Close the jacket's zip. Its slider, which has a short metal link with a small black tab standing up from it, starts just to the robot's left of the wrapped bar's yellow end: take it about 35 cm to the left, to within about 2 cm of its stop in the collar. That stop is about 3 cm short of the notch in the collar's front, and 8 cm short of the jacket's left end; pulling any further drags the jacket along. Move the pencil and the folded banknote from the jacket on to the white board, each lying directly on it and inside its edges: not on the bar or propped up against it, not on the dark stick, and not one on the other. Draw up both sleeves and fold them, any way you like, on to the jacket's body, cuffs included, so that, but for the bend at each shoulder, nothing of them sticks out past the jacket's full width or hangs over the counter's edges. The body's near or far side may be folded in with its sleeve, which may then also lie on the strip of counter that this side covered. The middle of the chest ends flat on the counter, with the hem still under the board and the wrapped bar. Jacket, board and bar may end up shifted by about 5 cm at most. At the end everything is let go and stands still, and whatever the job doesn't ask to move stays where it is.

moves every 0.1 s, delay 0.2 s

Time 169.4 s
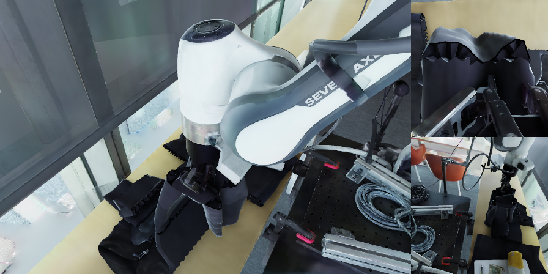C544 R504626341499600501443500418030e602496320

R499498500
R505497496500499500490
R512495493500497500490
R518494490500496500490
R523492488499495501490
R525491487499494501490
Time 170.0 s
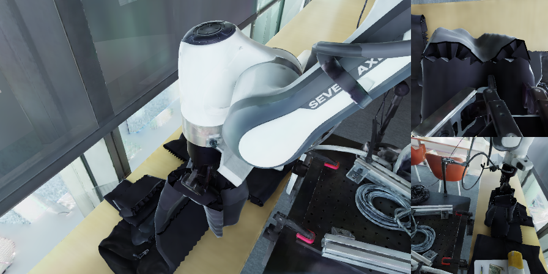C544 R505626340500600501444501417030e603495320

R526491488499494502490
R525492488500494502490
R524493488500495502490
R524494487500495502490
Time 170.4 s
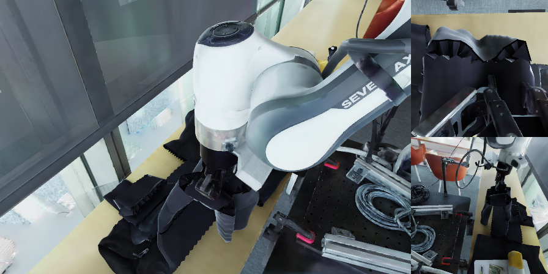C544 R512625336501600501447501415030e608492321

R523495487499496502490
R517496491499496502490
R515496493499497503474
R512496492500497503483
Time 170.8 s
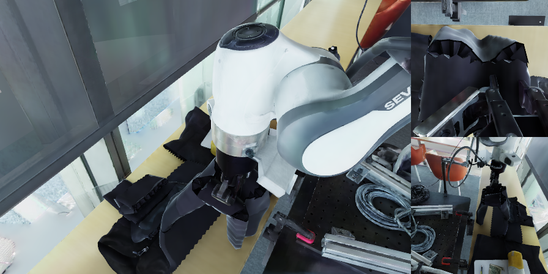C544 R519624332501600501449502414022e614490322

R511497491500497503492
R500500500500500500500
R500500500
R497500501
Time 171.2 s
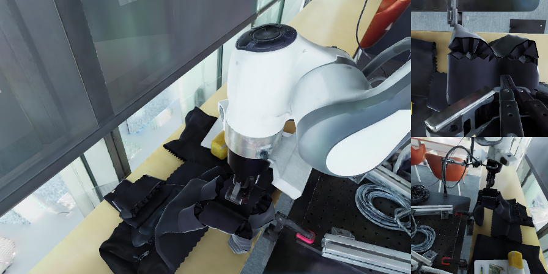C544 R523624331502600501450502413000e618489323

R497500500
R497500499
R497500498
R497500498
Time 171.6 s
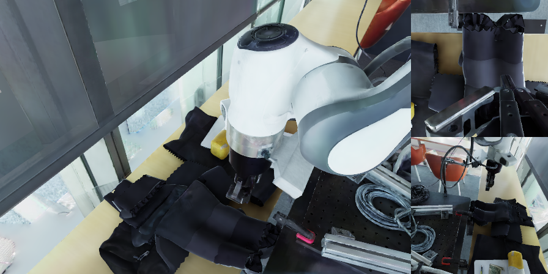C544 R524624332502600501449502414000e618489323

R497500498
R497500498
R497500499
R497500499
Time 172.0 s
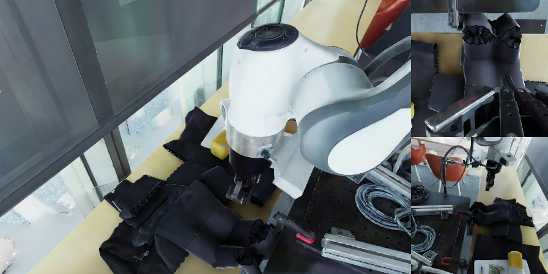C544 R524624332502600501449502414000e618489323

R497500500
R497500500
hold
hold
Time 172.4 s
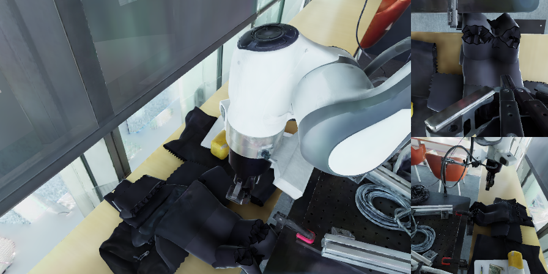C544 R523623331501600501450502414000e618489323

hold
hold
hold
hold
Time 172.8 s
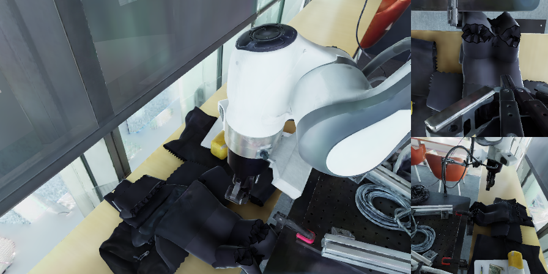C544 R523624332501600502450502413000e618489323

hold
R497514498497500496515
R493528497495500492515
R493529498495499491513
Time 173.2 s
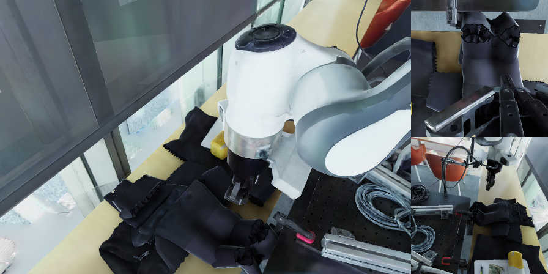C544 R523624331502600501450501413001e616489323

R489538500495499489518
R488542499494499487515
R489534500495500489512
R488535500495500489519
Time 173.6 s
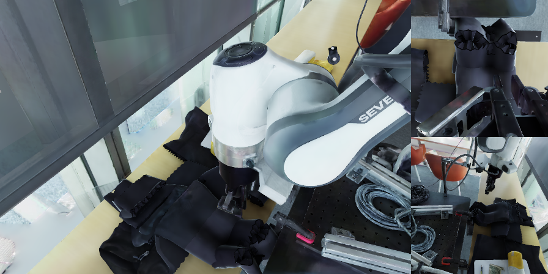C544 R521632329509599494450499413022e607493320

R488533500495500489515
R489531499495499489513
R491522501496500492500
R492519501497500493514
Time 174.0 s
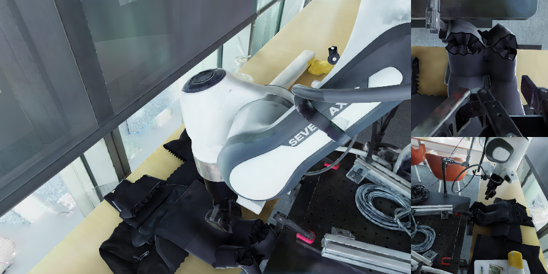C544 R519642328519597489450500413044e595500317

R494516501497500494515
R495513500497500494513
R496512500497500495500
R496510501497500495500
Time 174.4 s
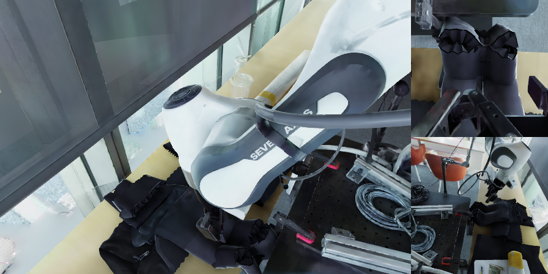C544 R517649328526596486451500413058e587507316

R497509501498500495500
R497509501498501496500
R498508501498501496500
R499507501498501496500
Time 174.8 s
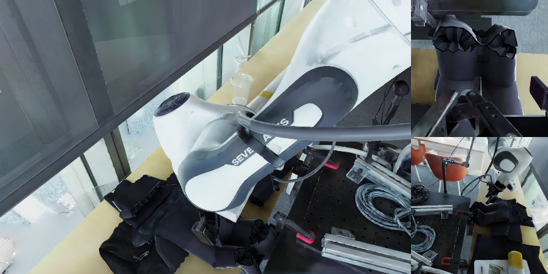C544 R515652327529594483451500413061e583510317

R500504502499500497500
R500501502
R501499502
R501498502
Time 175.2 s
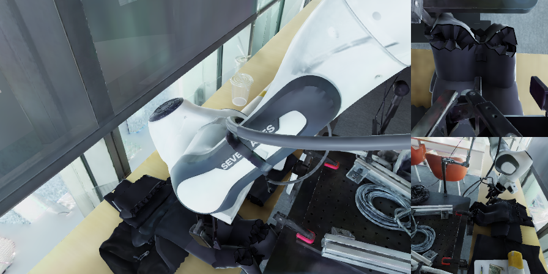C544 R515655327531593482451500413061e580513317

R502497502
R502498502
R501499502
hold
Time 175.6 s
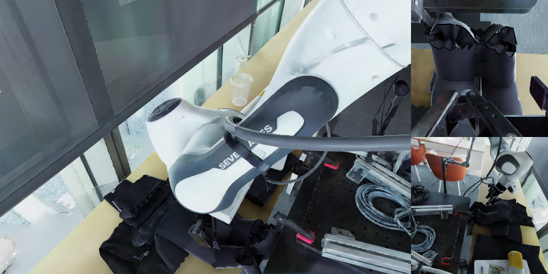C544 R515655327532593482451500413061e580513317

hold
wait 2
R506514498501501500500
R511527496501502500500
R514536495501503500500
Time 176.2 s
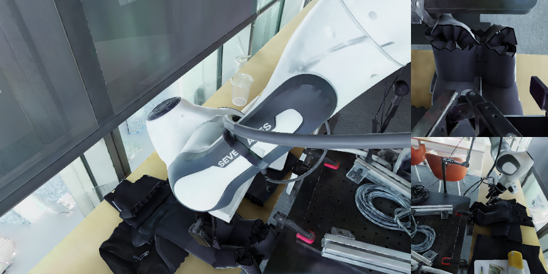C544 R515655327532593481451499413061e580514317

R511533496501503501500
R509530496501503502500
R507525496501503502500
R505518496500503503500
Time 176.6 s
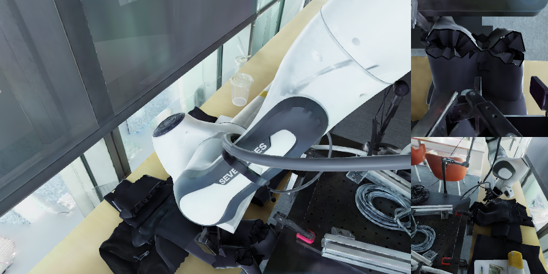C544 R519663326535592481451501413061e577517317

R504516497500502503500
R503515498500502503500
R503514498501502503500
R502511499501502503500
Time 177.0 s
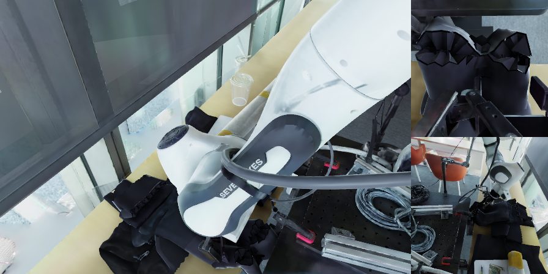C544 R520668325535592481450501414061e575519316

R503510499501501504500
R503510499500501504500
R503511499500501503500
R504511499500501503500
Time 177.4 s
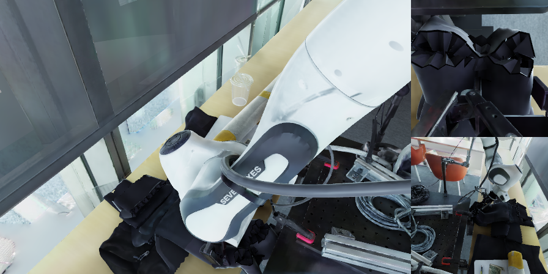C544 R521671324535592481450502414061e574521316

R502510500500501503500
R501507500500501504500
R500505501500501504500
R500503501500501504500
